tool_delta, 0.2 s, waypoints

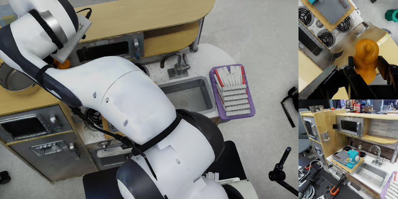R -270 896 545, 0 100 2, -47 2 -88, 40. Camera 1462, 0 91 42, 100 0 0

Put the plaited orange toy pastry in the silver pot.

R424538490498502513460
